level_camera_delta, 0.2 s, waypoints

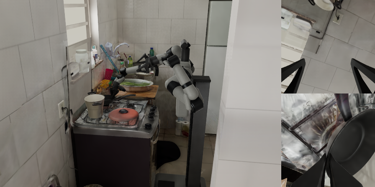R -247 772 2029, -30 86 -41, -56 -51 -66, 6. L -14 380 1549, -91 37 17, -2 38 -93, 89. Camera 832, 0 34 94, 100 0 0

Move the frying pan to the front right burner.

R499483504501501503494 L500500500500500500501
